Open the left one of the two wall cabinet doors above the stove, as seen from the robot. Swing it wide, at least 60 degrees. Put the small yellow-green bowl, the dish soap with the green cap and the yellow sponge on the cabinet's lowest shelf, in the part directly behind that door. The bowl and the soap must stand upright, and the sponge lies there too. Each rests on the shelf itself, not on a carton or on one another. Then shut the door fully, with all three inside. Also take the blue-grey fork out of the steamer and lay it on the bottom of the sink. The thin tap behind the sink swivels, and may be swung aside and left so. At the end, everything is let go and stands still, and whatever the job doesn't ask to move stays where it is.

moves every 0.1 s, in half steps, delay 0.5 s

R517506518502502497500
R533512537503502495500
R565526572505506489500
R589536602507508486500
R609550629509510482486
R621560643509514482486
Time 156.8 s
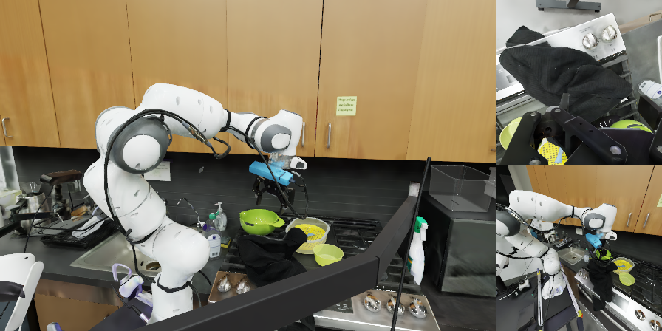C514 R519600477481598508416480551088e439523395

R627572649509514479465
R629580650509516479476
R626590646507516478466
R621594643507516478474
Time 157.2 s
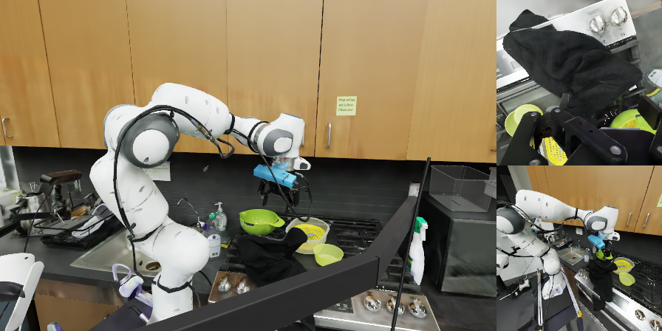C514 R527603485488599512416484552087e443521400

R609592629507516478484
R599588618506514480494
R579574598505512484500
R566560582506510487500
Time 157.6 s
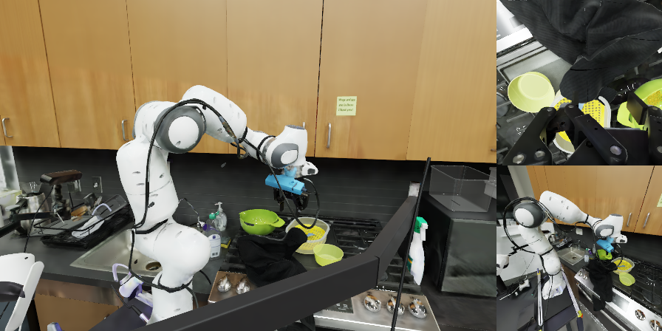C514 R544614505500598518418490556061e454519417

R545534556506508492500
R529512536503506495500
R516496523504504498500
R511488517504504498500
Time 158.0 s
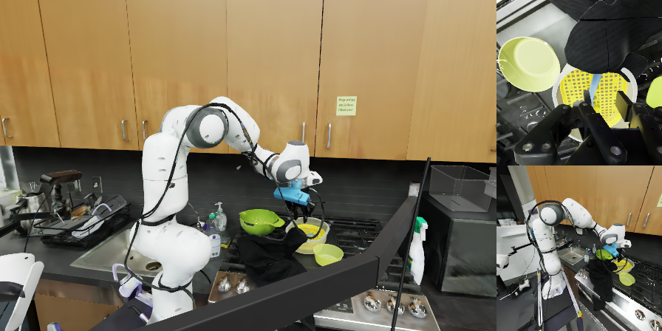C514 R558628522512597520420497560040e465521436

R507488514
R504490512
R503494509
R502496508
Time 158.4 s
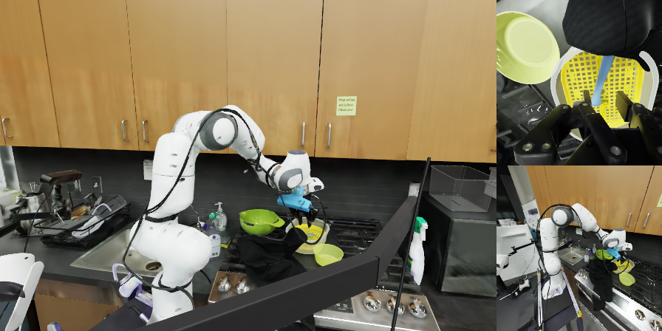C514 R564636529516597520422500562040e470524446

R501500503
hold
hold
hold
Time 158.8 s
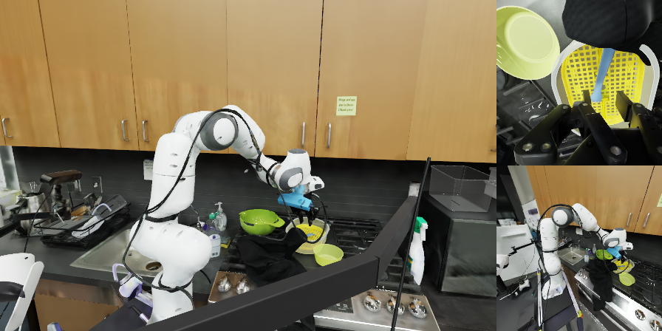C514 R565634530517596521422500563040e470525446

R501526506495500504500
R501548510489500509500
R501580517483498515500
R502604523478498519500
R506604523480498516500
R510596521484498513500
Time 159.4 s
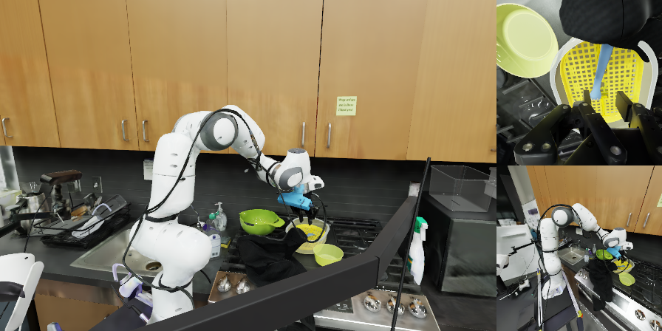C514 R565634531517596522423500564040e470525447

R510568514489498509500
R509542508493498507500
R506518502496498507500
R503502499497498505500
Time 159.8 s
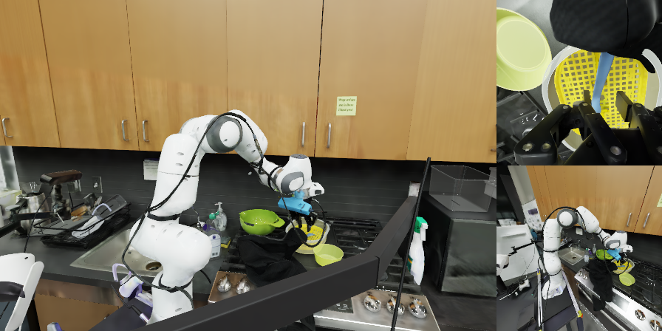C514 R564644532512598515423499564040e473529453

R501496496498498506500
R498496496
R499498494498498506460
R497498493497498505460
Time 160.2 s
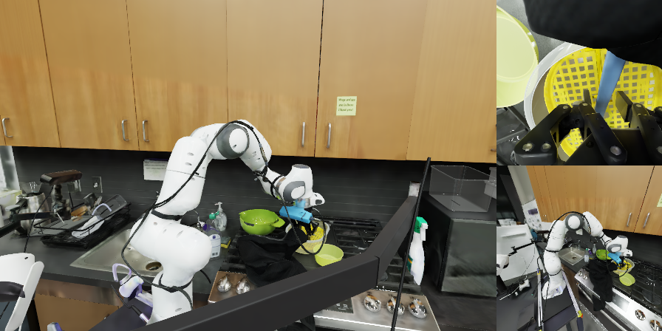C514 R565656535509599510423501564040e478535461

R498500496498498503463
R498500496499498502473
R498482503500498500482
R498462511502498501485
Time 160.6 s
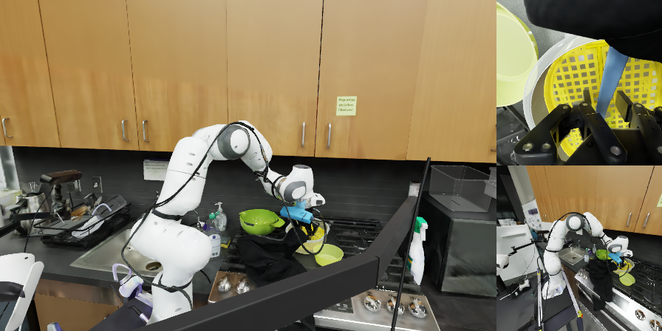C514 R565656535508599510423500564039e478535462

R497436515505498496485
R495414516509498494485
R487398508512498489490
R482388502515498488490
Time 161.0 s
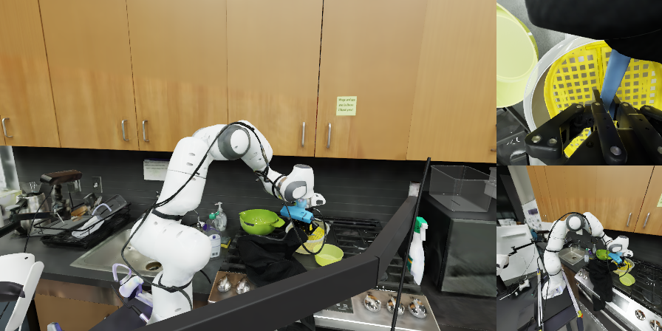C514 R565656535508599509423500564015e478535462

R477386495517500485490
R474390485519500482490
R476422479513500484490
R475456476507500490490
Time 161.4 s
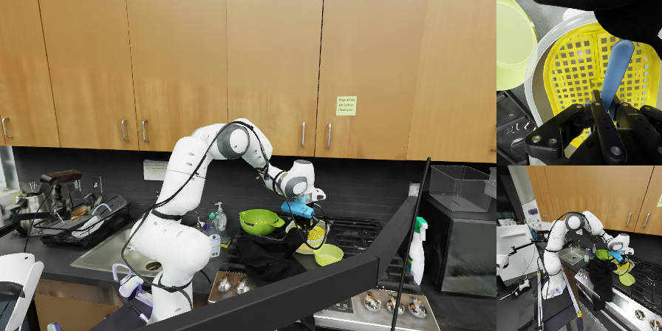C514 R567650539509599513423499563015e477534460

R478482478502502494490
R485496483
R490500486
R492498487
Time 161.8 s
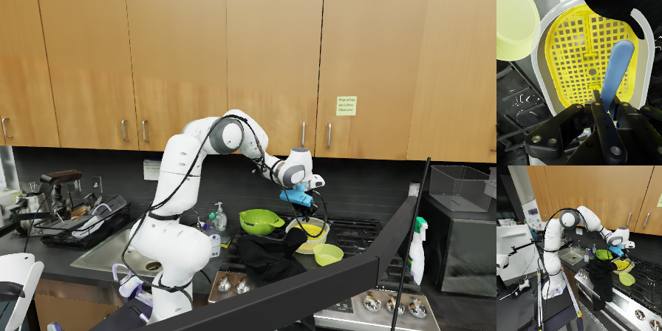C514 R567634542515597522422498563015e473529454

R492494487
R493492488
R496492492
R499494494
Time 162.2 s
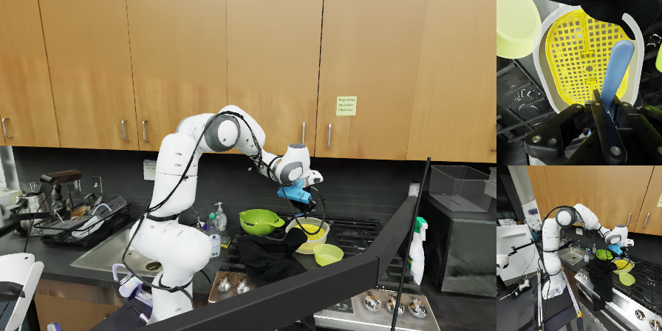C514 R565630540516596523422498563015e471526450

hold
hold
R502504504
R502504504
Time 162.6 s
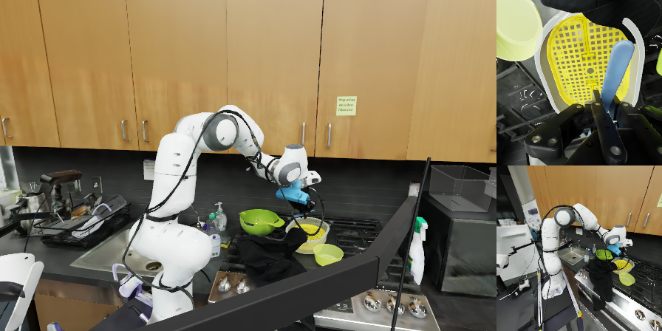C514 R564630539518596523422500563015e470526449

R502504504
R503504502
R503504502
R505504503
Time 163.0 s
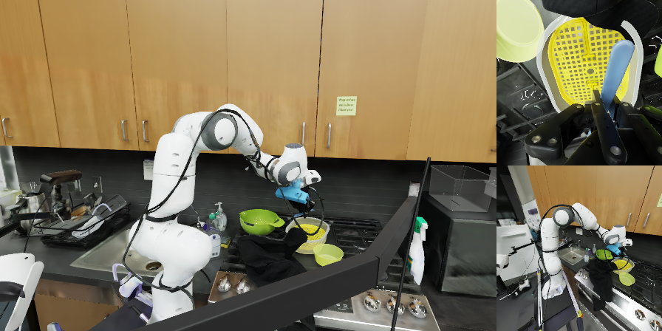C514 R563630538518595523422500563015e469525448

R505504503
R505504503
R505502503
R505500503
R505498503
R505498503
R505498503
R503498502
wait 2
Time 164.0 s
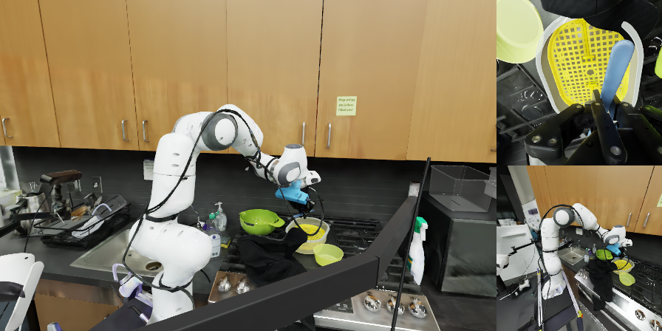C514 R563630538518596523422500563015e469525448

hold
hold
R475498505502500501490
R452494514
R405488528504500505490
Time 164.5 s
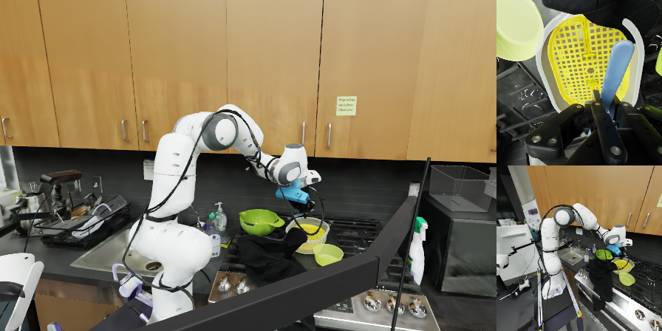C514 R564630539519595523422500563015e469525448

R362482538506498506490
R323472543507498507490
R303466540509498508490
R295462534509498508490
R295462530511498509490
R298462527509498508490
R300464526509498508490
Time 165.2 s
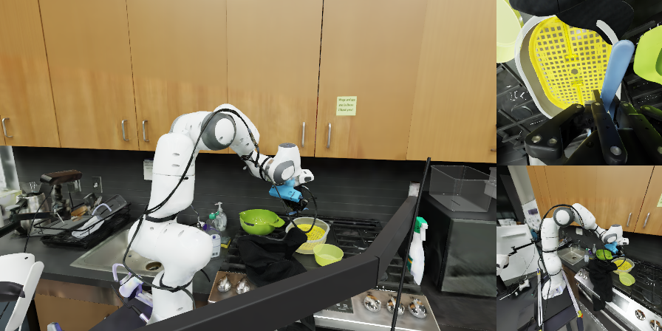C514 R554630545517596524422498563015e467525448

R303466526507496507490
R305468527507496507490
R308480526506494506490
R309490524503494507490
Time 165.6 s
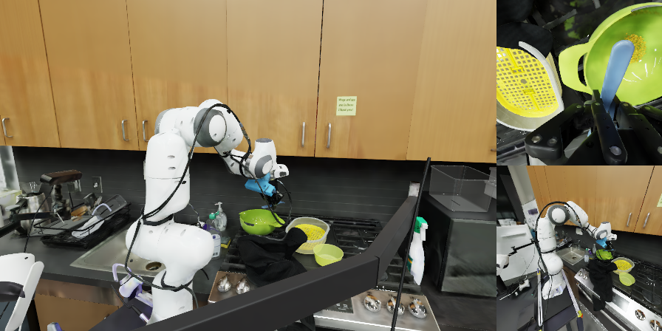C514 R526625555512595527422492562015e460521442

R313512522501492506490
R315528522499490504490
R324552520496486502490
R329572523494484501490
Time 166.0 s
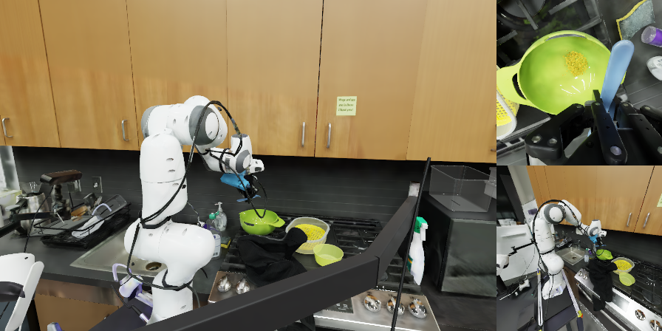C514 R497621563508595531421487560015e455520437

R340600521494482498490
R348616519492482497490
R358632512492482497490
R364640506493480496490
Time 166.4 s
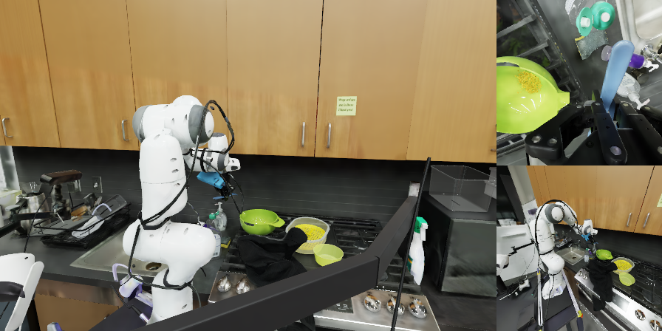C514 R468621569503595532418484556015e451520438

R374648498494480494490
R380652490496482492490
R389658479496482492490
R398662473497482491490
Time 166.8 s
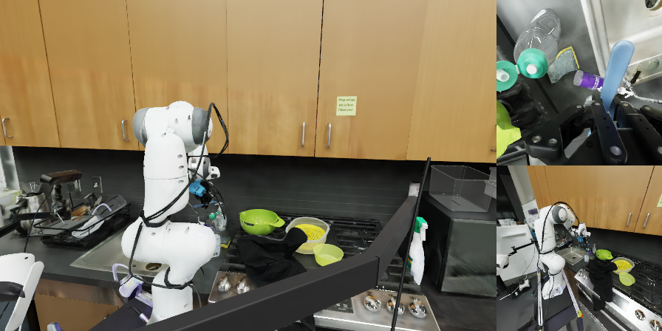C514 R443634571501596529413486548015e448522446

R411666472498484489490
R418670472499484490490
R427674476499486490490
R436678481501488491490
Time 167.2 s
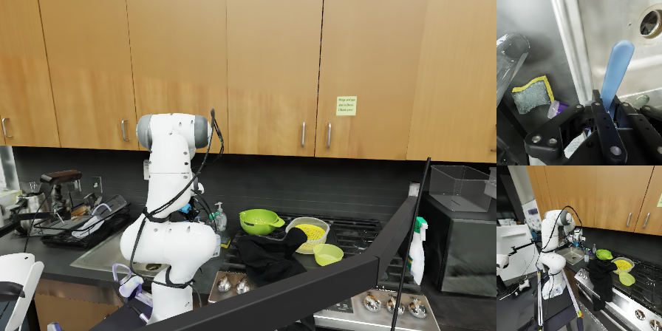C514 R424656570501597525409490539015e445528460

R451668491501490491490
R462658499502492494490
R478630507503494495490
R488606514504496498490
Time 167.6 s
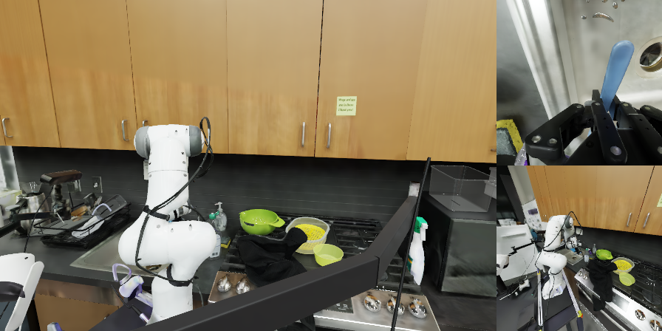C514 R410681564503597524405496531015e436538473

R496574514
R497552515
R497526512
R496508509
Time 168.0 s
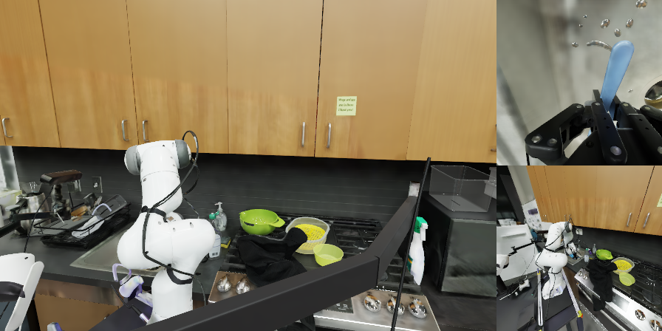C514 R403706560505597522404499527015e422552483

R497498505
R496494502
R497494501
R498496499
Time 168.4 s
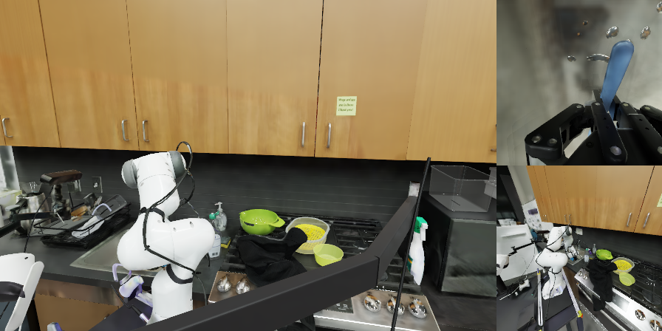C514 R402718560506597523403500525015e417563488

R498496499
R499498497
R501498496
R502498497
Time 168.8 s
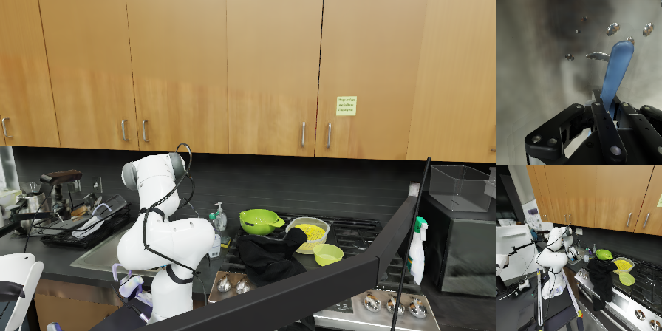C514 R402719562506597523403500525015e416565489

R503500495
R503500495
R502500494
R501498496
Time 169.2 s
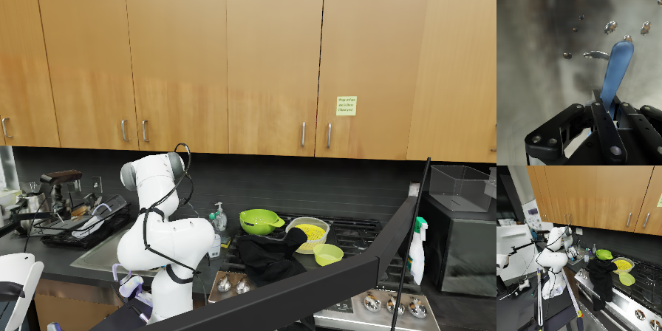C514 R401719562506597524403500525015e416565488

hold
hold
hold
R500496500500500500525
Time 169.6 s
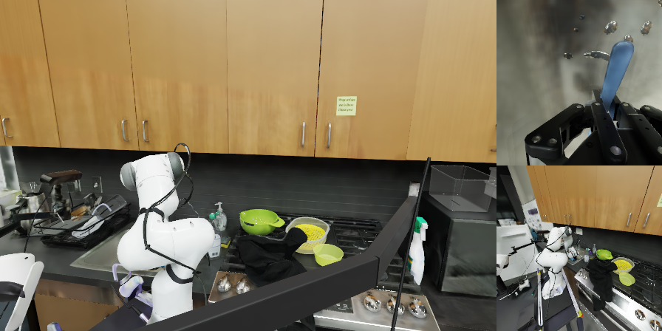C514 R402719562506597524403500525015e415565488

R500496500500500500525
R500472500500500500525
R500450500501500498517
R507404497502502497507
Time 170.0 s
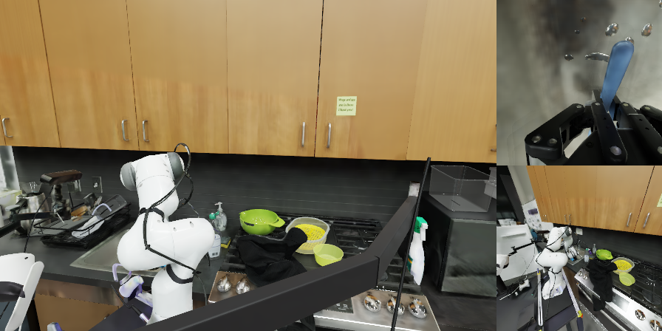C514 R402719561506597524403500525015e415565488

R517364492503502495500
R534330484506504492500
R550308475508506488500
R566302465510508485500
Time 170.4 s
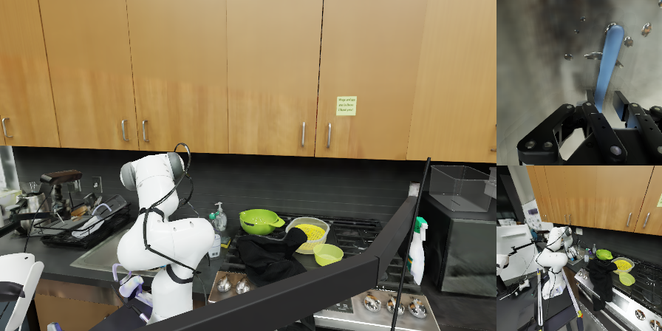C514 R401718562506597524403499525037e416564488

R575304456511510483500
R581312450514512483500
R583318447515512484500
R586322449515512484500
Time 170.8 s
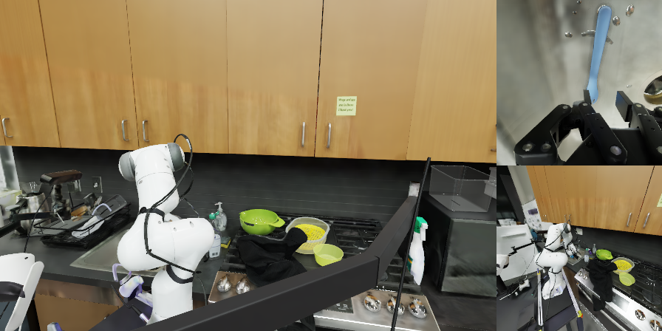C514 R403702564506596529404498527040e418553481

R590326451515514484500
R593326454516512487500
R595326458515510488500
R600326458514508493500
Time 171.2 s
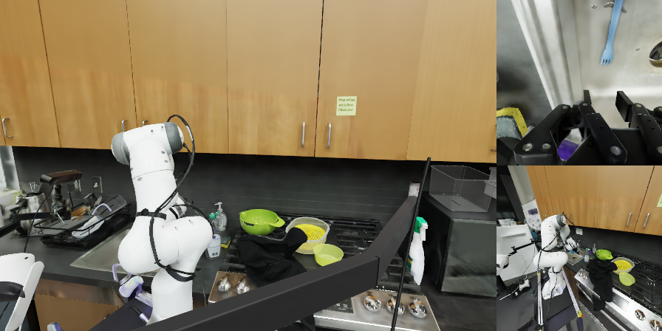C514 R413674563516592537405504530040e424535464

R604326456514508493500
R608328456513506494500
R611332456511504495500
R615334456508500496500
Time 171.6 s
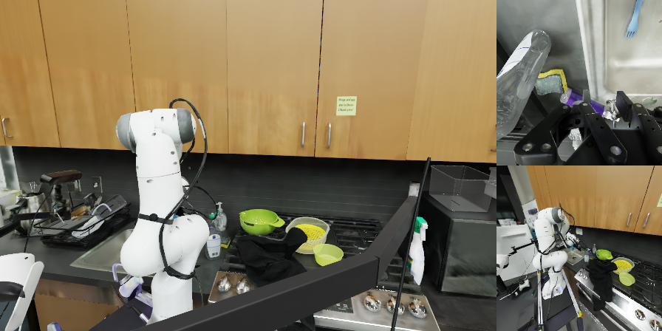C514 R427650559526586544407510536040e439523446

R620336457506500494500
R625340456506498494500
R626344454505498496500
R627352452504496498500
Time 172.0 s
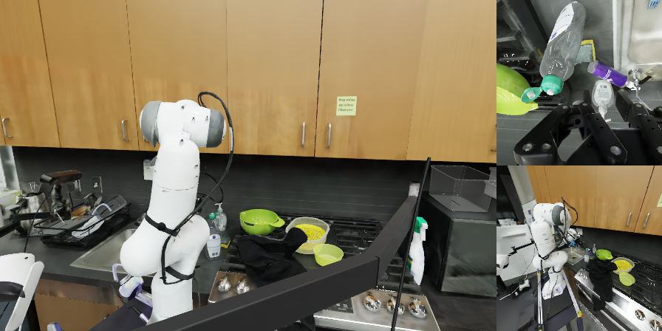C514 R442627555532581549410510543040e462520428

R627354452503496499500
R631356455503496499500
R633356459503496499500
R635360460503494499500
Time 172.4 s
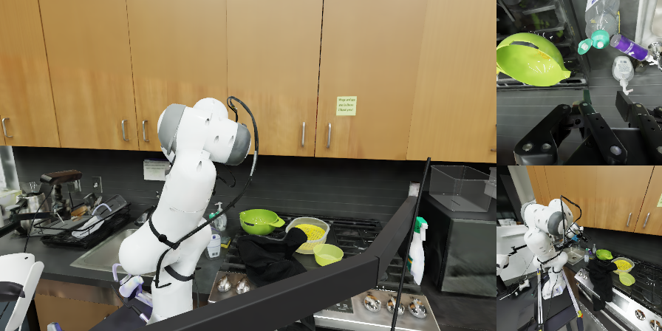C514 R460605551535578552411510545040e478525409

R638364462503494499500
R641372464503492502500
R645376466503492502500
R646378467503490502500
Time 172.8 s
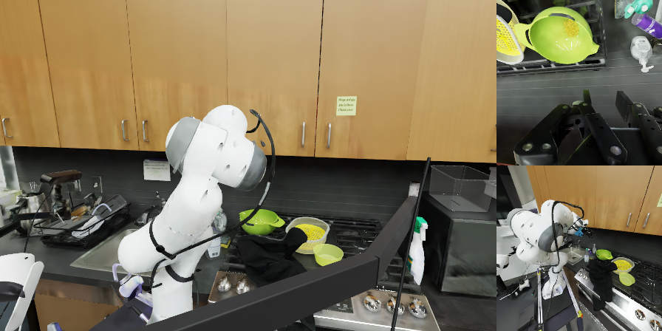C514 R479585546536575556411508546040e486534393

R645378469503490502500
R647378470503490502500
R646378472503490502500
R644378475502488501500
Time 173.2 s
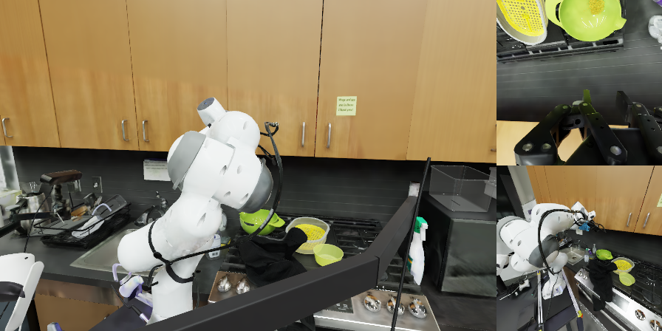C514 R500566541535572560411506545040e489541384

R641378478502488501500
R625386485502488501500
R613394489502488501500
R590408495500488500500
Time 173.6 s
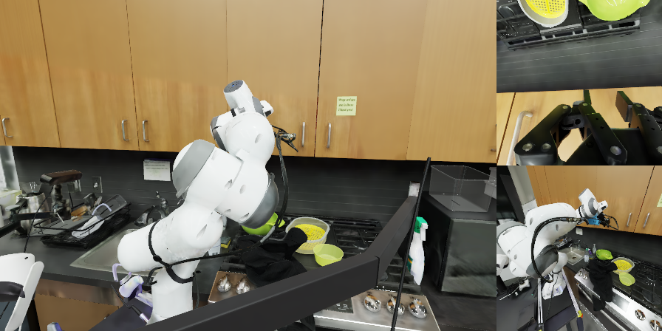C514 R523550536533569564410502544040e492545381

R572420497500490500500
R542438502498492499500
R521454504497494498500
R506466506495494497500
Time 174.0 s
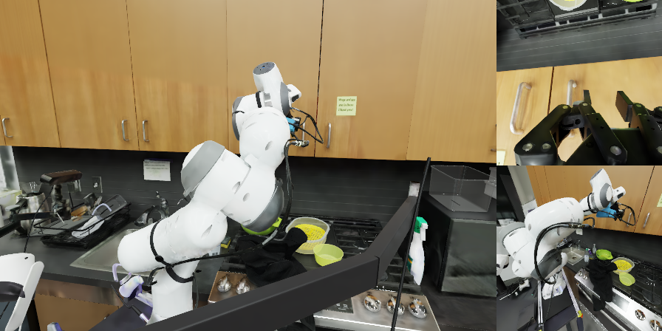C514 R544535531531567567409500542040e496546382

R498472506493494496500
R498474503495494497500
R499474502495494497500
R502476501495496497500
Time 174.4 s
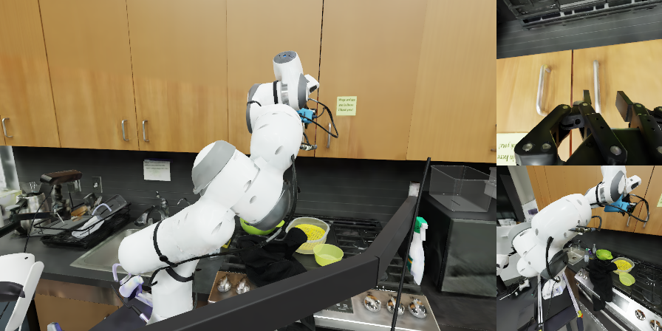C514 R555528530529566570408498540040e499547386

R502482501
R502490501
hold
hold
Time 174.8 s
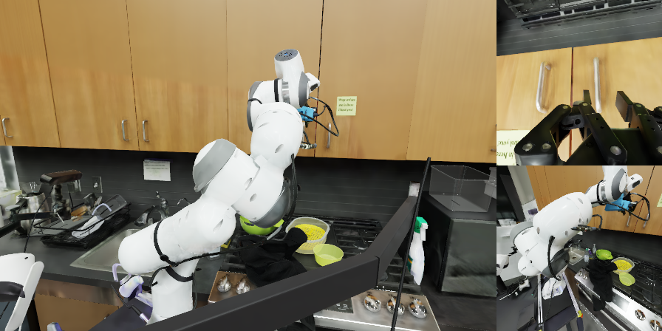C514 R555526530528566569408498539040e499546388

R501504498
R501504498
R499504497
hold
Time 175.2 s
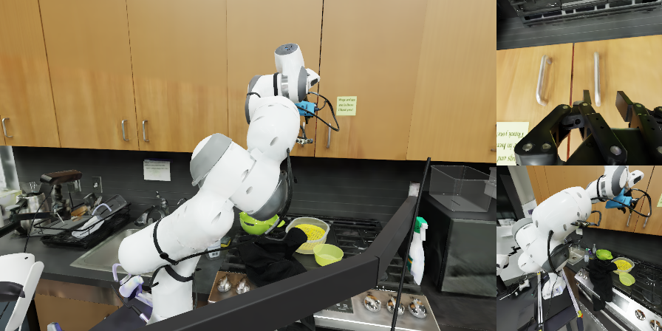C514 R555523531528567568407501538040e498544390

hold
hold
hold
hold
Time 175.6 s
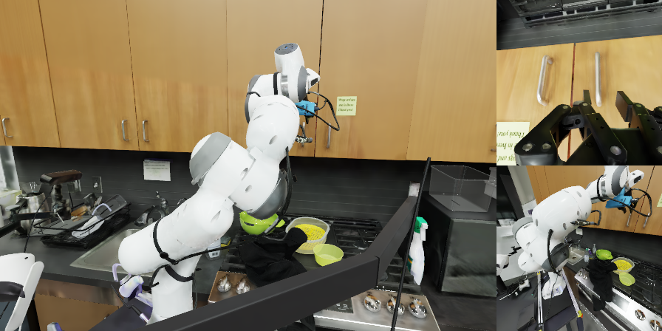C514 R556524531529568568408501538040e498543390

R496502499
R494502501
R494502501
R494500501
R496498502
R497498501
hold
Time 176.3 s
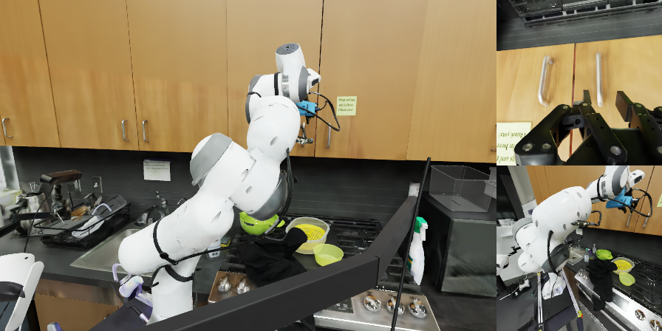C514 R556524530528567568408500538040e498544390

hold
hold
hold
R507512514
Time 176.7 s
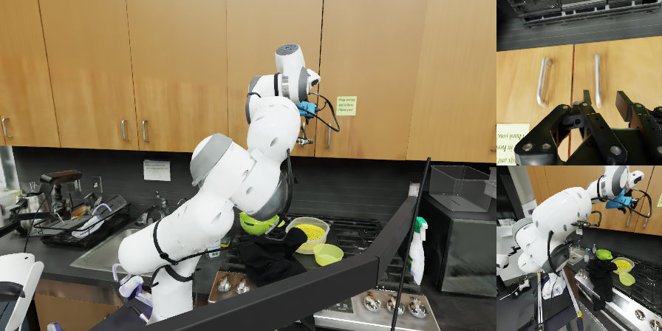C514 R556524530528568568407500538040e498544390

R512526529
R520546549
R529560565
R532560564
R533550558499506497500
R530532542498508496500
R527518528499508494500
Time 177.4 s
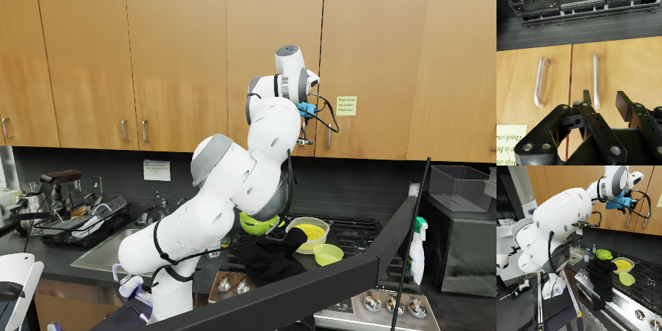C514 R555525532527567569407500537040e499544390

R526506515499510494500
R523500508499510494500
R523498505499510494500
R523498505499510494500
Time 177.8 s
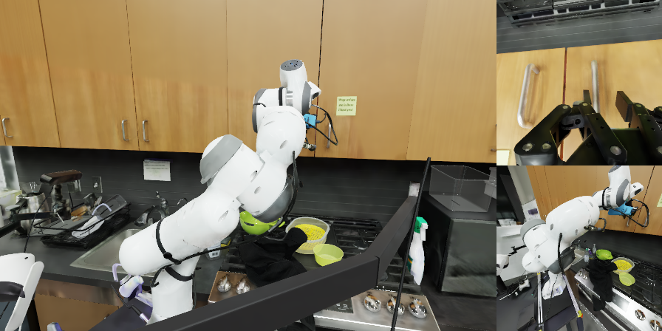C514 R557535540524567570406498534040e502545393

R523500505498510496460
R520500506498510496460
R515498503497508498463
R511496502498506499473
